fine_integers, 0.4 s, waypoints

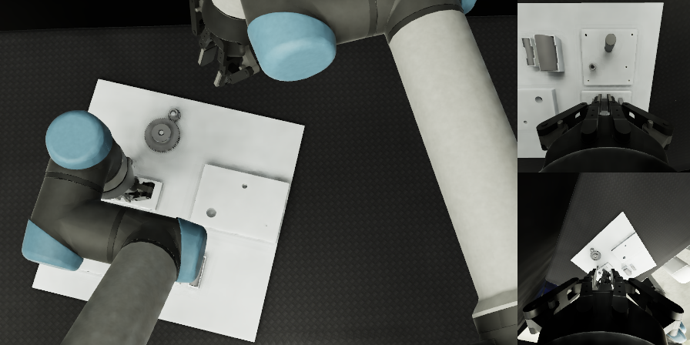R 599 77 282, -16 25 -96, -84 -54 0, 30. L 480 251 44, -3 1 -100, 28 96 0, 11. Camera 246 34 1099, 24 -1 -97, -5 -100 0
59906,7725,28159,-26096,14194,3904,2981,47958,25094,4370,-4405,-30807,-29,1139

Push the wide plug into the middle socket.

59906,7726,28159,-26105,14199,3907,3023,47966,25092,4091,-4403,-30800,-32,21
